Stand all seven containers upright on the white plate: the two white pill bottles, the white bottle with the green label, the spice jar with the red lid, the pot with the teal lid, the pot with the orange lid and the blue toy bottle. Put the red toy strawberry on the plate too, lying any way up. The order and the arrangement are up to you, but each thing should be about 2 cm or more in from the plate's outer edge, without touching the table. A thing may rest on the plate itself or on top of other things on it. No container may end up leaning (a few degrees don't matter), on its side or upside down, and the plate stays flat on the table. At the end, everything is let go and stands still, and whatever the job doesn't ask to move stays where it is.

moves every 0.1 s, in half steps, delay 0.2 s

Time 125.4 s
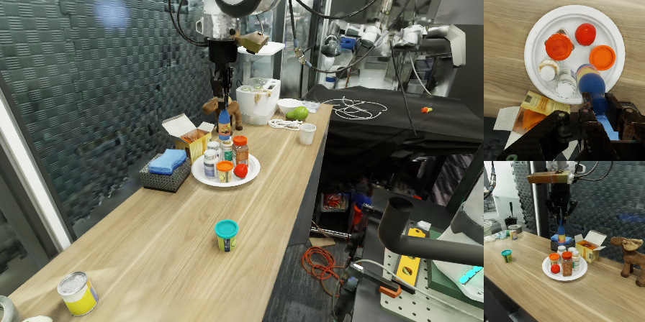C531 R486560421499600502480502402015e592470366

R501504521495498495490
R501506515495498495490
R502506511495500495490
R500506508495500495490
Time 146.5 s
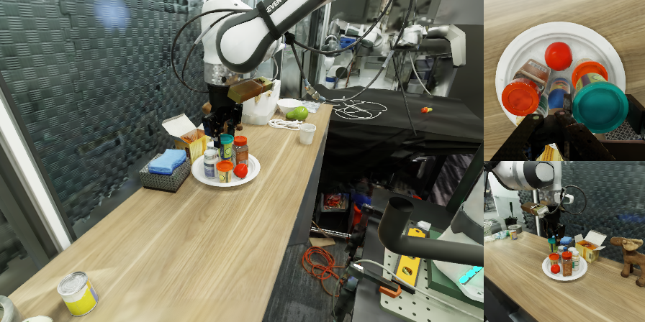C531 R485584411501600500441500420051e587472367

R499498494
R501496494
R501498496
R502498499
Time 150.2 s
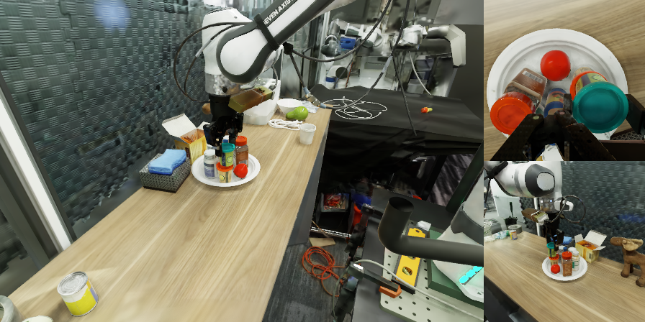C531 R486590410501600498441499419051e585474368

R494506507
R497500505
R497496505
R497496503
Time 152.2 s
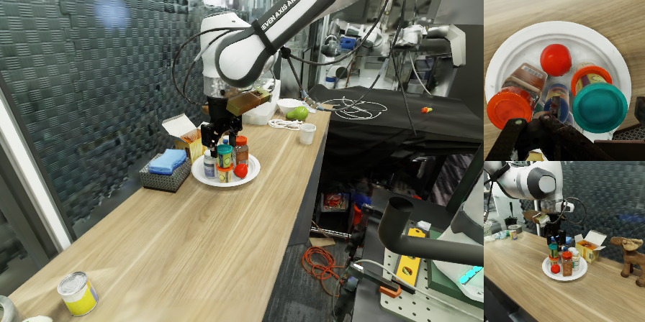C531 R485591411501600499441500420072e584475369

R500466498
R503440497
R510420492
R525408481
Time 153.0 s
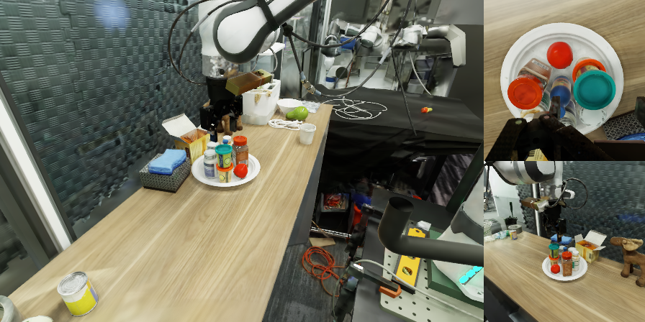C531 R488575410502600500440501420072e590470364

R544472471
R532490479
R520500484
R515502487
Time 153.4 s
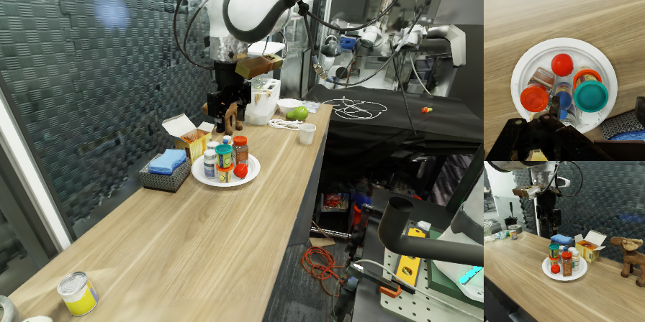C531 R492570408502600500440501420072e595467361

R513500489
R510498492
R507496496
R504496499
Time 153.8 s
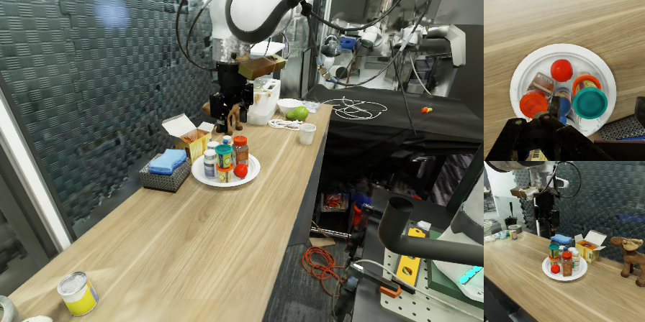C531 R494570406502600499441500420072e596466360

hold
R495502503
R493504503
R493504503
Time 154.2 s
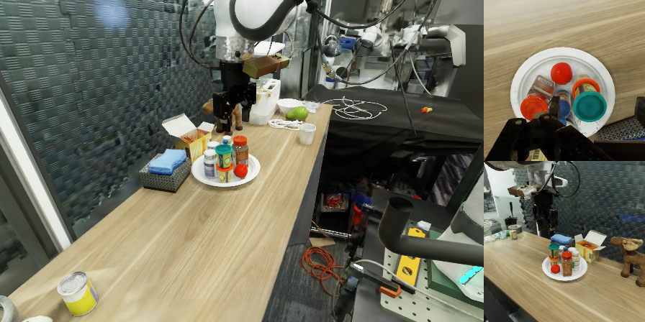C531 R495570406501600499441500419072e598465359

R495502503
R496502501
R496502501
R496502501
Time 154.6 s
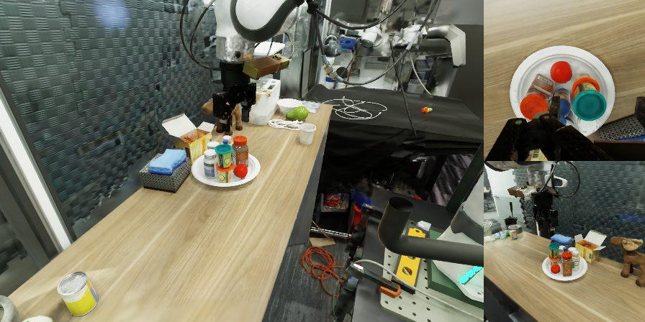C531 R494570406501600499441500419072e598465359

R498502501
R498502501
R498502501
R498502501
R496502501
hold
hold
R498498501
R498498501
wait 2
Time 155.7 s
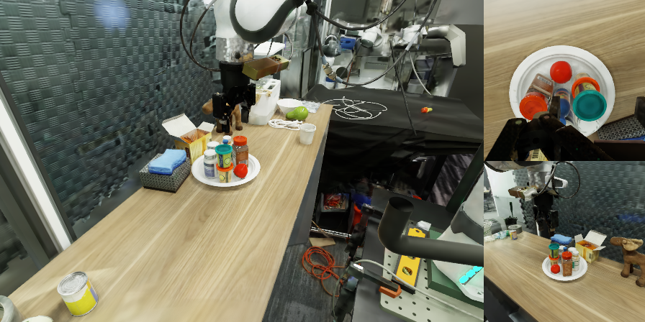C531 R494570406501600499441500419072e597466360

hold
hold
hold
hold
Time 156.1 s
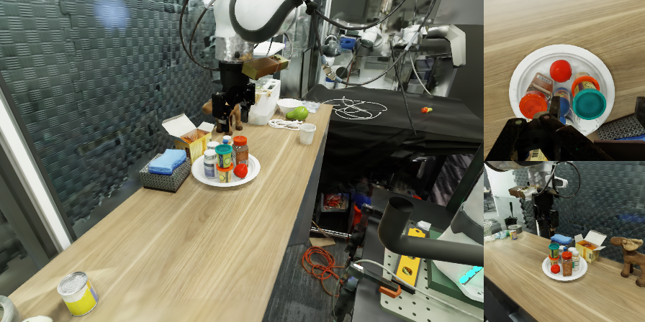C531 R494570406500600499441499419072e597466360

hold
hold
hold
hold
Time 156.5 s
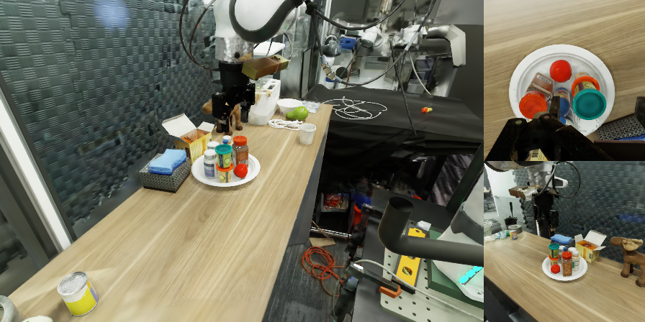C531 R494570406500600499441499419072e597466360

hold
hold
hold
hold
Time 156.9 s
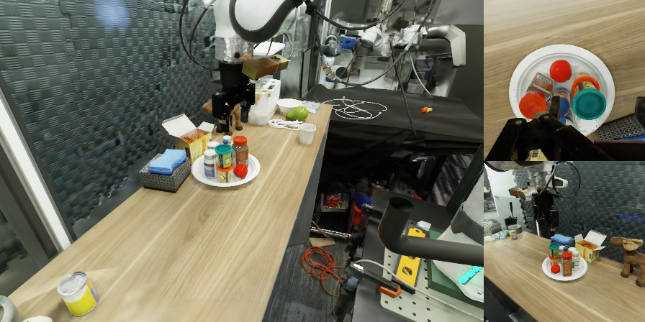C531 R494570406500600499441499419072e597466360

done
